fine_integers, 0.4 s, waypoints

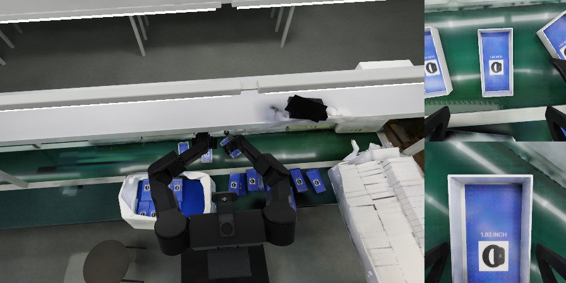R 578 -109 21, 28 18 -94, 54 -84 0, 91. L 527 61 158, 22 -4 -97, -8 -100 2, 99. Camera -136 45 1374, 49 -2 -87, -8 -100 -2
57848,-10909,2141,-28814,-8399,-4981,9102,52699,6076,15808,30929,-1195,3483,9919

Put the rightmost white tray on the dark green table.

57848,-10909,2141,-28822,-8392,-4980,8200,52692,6075,15797,30940,-1202,3459,9919
